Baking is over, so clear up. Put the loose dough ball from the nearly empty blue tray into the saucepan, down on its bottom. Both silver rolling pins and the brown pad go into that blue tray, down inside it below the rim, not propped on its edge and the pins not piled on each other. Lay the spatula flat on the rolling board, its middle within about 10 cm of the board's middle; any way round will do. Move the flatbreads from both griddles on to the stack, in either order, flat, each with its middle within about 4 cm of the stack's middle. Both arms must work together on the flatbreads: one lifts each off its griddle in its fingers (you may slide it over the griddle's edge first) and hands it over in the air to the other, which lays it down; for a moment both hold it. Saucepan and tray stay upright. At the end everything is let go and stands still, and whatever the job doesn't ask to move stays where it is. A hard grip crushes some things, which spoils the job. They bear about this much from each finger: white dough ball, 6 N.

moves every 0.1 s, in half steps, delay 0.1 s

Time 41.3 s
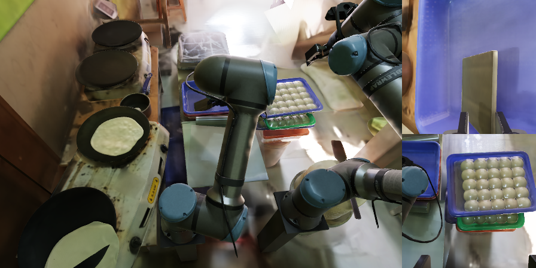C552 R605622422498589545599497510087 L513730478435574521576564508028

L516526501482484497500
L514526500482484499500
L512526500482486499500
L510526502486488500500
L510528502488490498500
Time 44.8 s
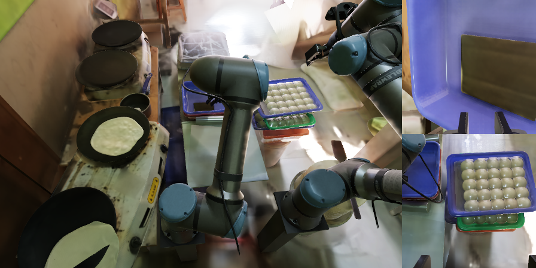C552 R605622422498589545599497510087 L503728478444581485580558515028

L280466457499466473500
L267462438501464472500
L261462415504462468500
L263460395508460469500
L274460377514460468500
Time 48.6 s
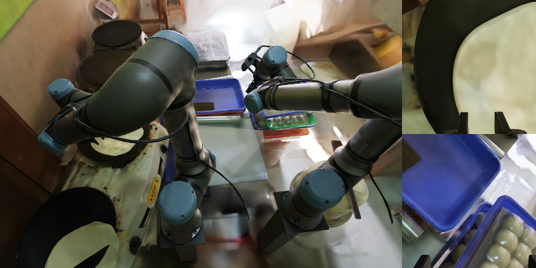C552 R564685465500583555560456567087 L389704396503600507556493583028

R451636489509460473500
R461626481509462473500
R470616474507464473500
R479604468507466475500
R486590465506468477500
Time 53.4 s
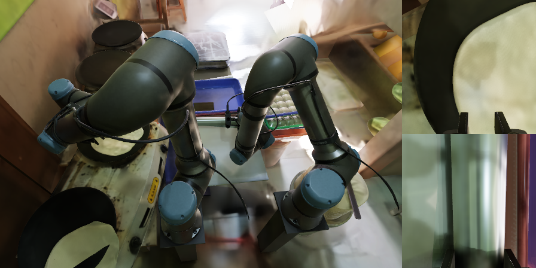C552 R553745461499579561498439579047 L389704396503600507556493583028

R500496490
R499496492
R499496492
R499496496
R499496496
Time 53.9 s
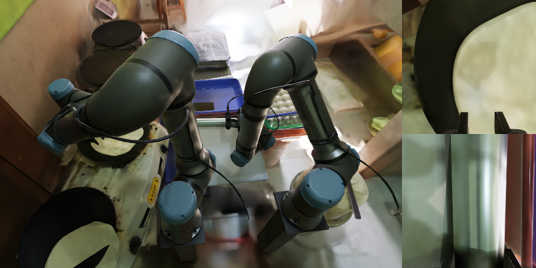C552 R554745459499579561498439579047 L389704396503600507556493583028

R499496496
R499496496
R501496496
R501496496
R499496496
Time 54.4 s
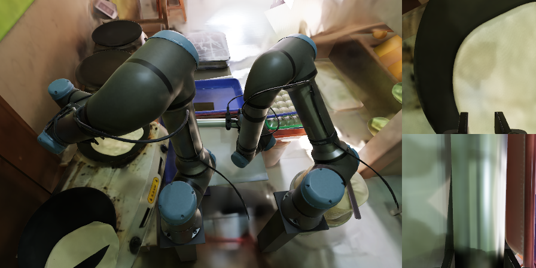C552 R554745458499579561498439579047 L389704396503600507556493583028

R499496496
R499498496
R501498496
R499496496
R499498494
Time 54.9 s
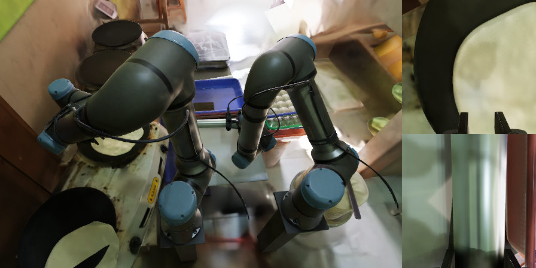C552 R554745457499579561498439579047 L389704396503600507556493583028

R499498496
hold
hold
hold
R500498502500500500518
R500498500500500500518
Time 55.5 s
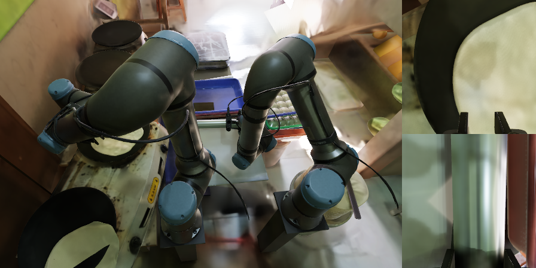C552 R554745456499579562498438579047 L389704396503600507556493583028

R500498500500500500518
R500500500500500500515
hold
hold
hold
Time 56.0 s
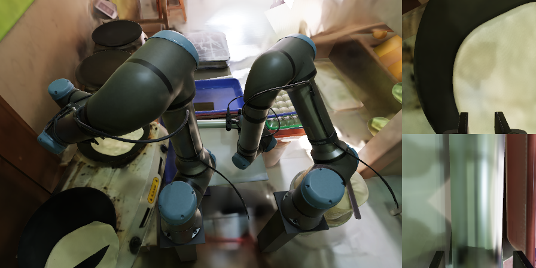C552 R554744456499579562498438579065 L389704396503600507556493583028

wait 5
R490502500490500500500
R481506503482500501500
R473504503478500500500
R473506503478500500500
R473504503480500500500
R473504503484500501500
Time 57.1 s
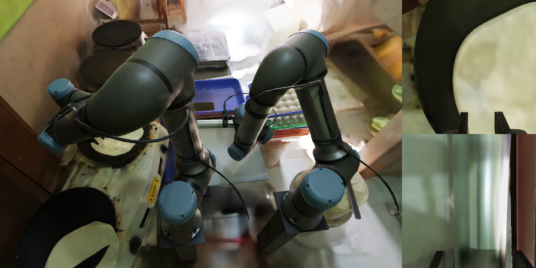C552 R549746457499587550497450587065 L389704396503600507556493583028

R473502501488500500500
R471500501490500500500
R469498501494500501500
R469500501496500501500
R470500499496500499500
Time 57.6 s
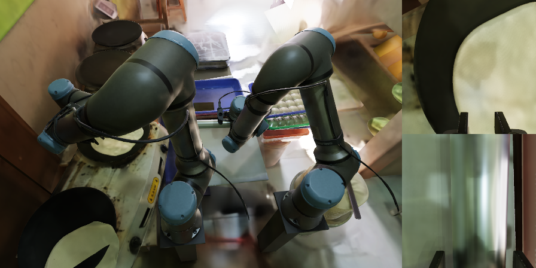C552 R542747457499591542497458591065 L389704396503600507556493583028

R472500499494502499500
R472500499
R471498501496500501500
R469498501
R472500499494500501500
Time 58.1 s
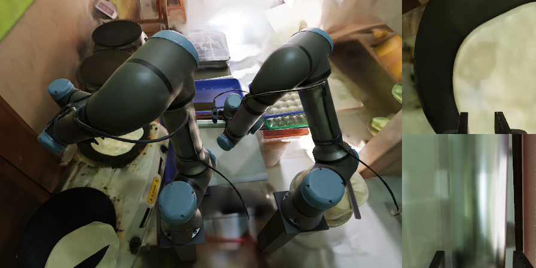C552 R537747457499592539498461592065 L389704396503600507556493583028

R470500499
R472502499494500501500
R470500499
R472502499494500499500
R482502499498500500460
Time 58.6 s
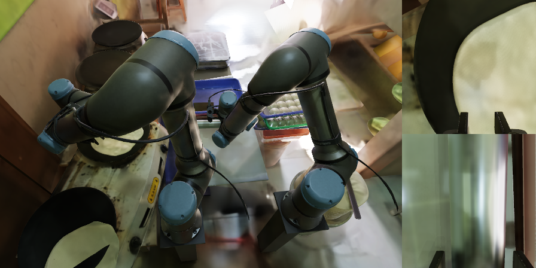C552 R530747457499594535498465594065 L389704396503600507556493583028

R492502501498500500460
R500502498500500500460
R500502498500500500460
R502500498500500500460
R500500498500500500460
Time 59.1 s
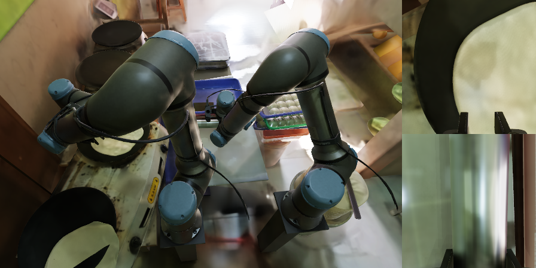C552 R529747457499594534498466594048 L389704396503600507556493583028

R500500498500500500460
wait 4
R500488500
R500478500
R500466500
R498466502
